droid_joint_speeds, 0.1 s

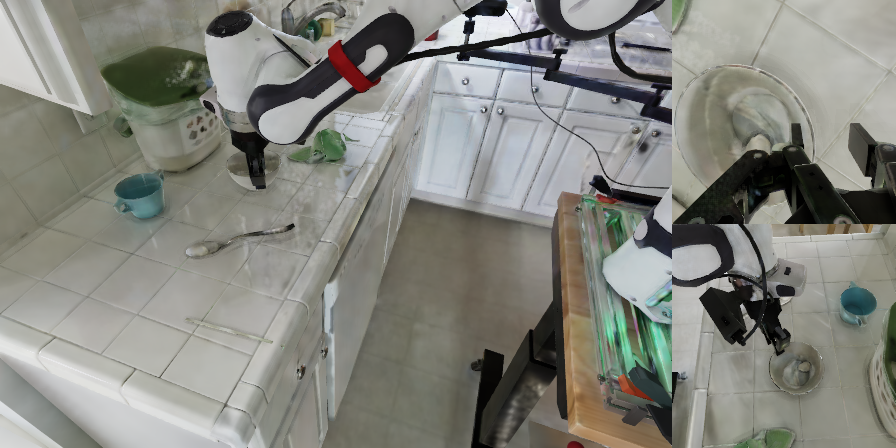R joints 9 50 -4 -75 -15 131 -16, 774 30 67, 14 -25 -96, -50 82 -28, 40. Camera 370 615 537, 27 -70 -66, -93 -36 0

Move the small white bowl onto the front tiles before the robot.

[-0.01, 0.05, 0.00, 0.03, 0.00, 0.02, 0.00, 0.54]
